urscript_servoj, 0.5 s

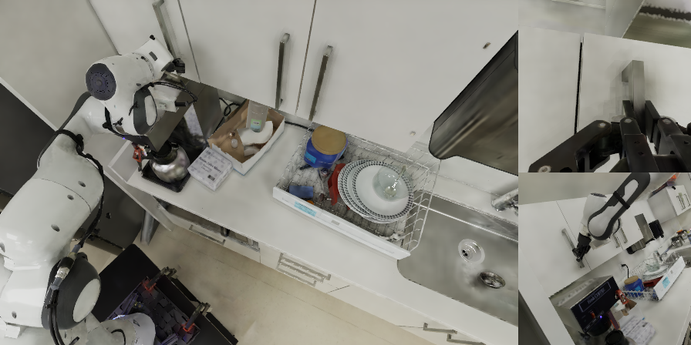R joints 1 8 27 -99 -11 162 5, 702 350 568, 73 37 -57, -45 89 1, 15. Camera 338 -293 1185, 34 29 -89, 64 -77 -1
servoj([0.0099, 0.1427, 0.4765, -1.7359, -0.1833, 2.8306, 0.0863])
rq_move(212)

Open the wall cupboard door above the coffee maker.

servoj([0.0264, -0.1110, 0.4771, -2.0045, -0.2413, 2.8641, 0.2862])
rq_move(255)
